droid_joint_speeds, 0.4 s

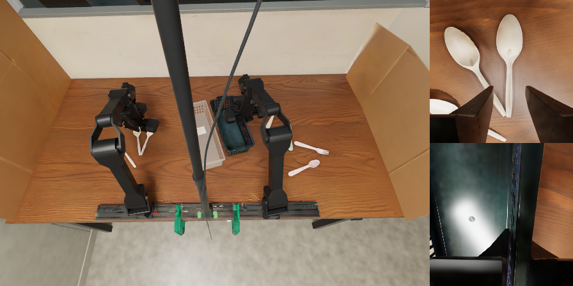R joints 11 123 99 -67 -8 -5, 394 -151 68, -4 12 -99, 27 -95 -13, 1. L joints 10 108 80 -61 0 21, 345 310 80, 2 0 -100, -20 -98 0, 32. Camera -171 -39 915, 48 1 -88, 1 -100 -1

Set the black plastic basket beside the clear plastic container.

[0.01, 0.01, -0.05, 0.06, 0.00, 0.01, 1.00, 0.00, 0.04, -0.15, 0.19, 0.00, -0.02, 0.63]
